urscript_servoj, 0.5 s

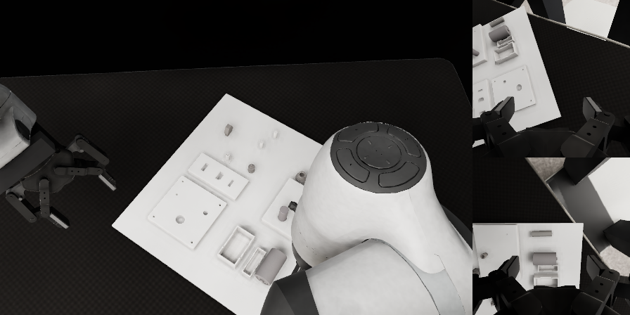R joints 24 -22 1 -164 1 142 104, 314 -101 172, 0 0 -100, -82 57 0, 85. L joints 16 9 -6 -132 -27 116 129, 433 234 149, -28 -47 -84, -57 78 -25, 85. Camera 156 5 771, 50 -1 -87, -2 -100 0
servoj([0.4255, -0.3900, 0.0231, -2.8583, 0.0183, 2.4713, 1.8212]) # right
rq_move(1) # right
servoj([0.2713, 0.1577, -0.1004, -2.3020, -0.4654, 2.0189, 2.2540]) # left
rq_move(0) # left

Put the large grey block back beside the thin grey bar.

halt
